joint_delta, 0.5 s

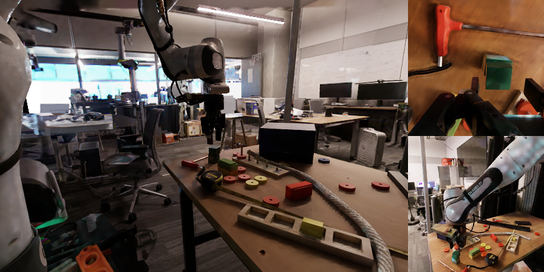R joints 21 20 0 -112 -1 134 94, 573 230 88, 1 2 -100, 95 30 1, 54. Camera 78 -308 255, 63 75 -20, 77 -64 -3

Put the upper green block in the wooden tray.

R508512494513491489524501
